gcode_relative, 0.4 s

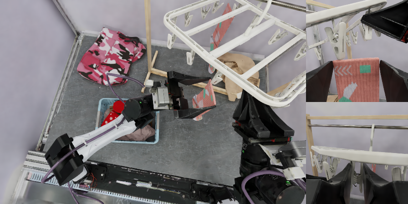R 311 -202 505, 83 19 52, 22 -98 1, 17. L 324 -124 432, 16 -79 59, -96 -27 -9, 74. Camera 149 0 858, 28 5 -96, 17 -99 0

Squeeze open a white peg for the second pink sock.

T1 G91 G1 X-0.1 Y-0.3 Z0.6 A0.1 B-0.1 C-0.1 S3.6
T2 G91 G1 X7.6 Y-37.3 Z3.5 A0.2 B0.4 C-0.3 S63.4
